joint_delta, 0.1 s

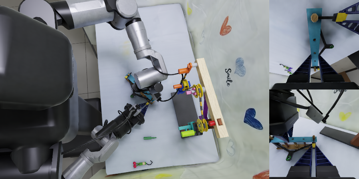R joints 8 -26 41 -111 15 14 -67, 335 -8 81, 76 56 -33, 60 -80 2, 11. L joints -79 36 -84 -90 80 83 68, 307 105 73, -11 15 -98, -79 -61 0, 26. Camera 254 -169 970, 3 27 -96, 99 -12 0

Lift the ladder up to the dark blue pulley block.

R492505501506499505500489 L500500500500500500500486
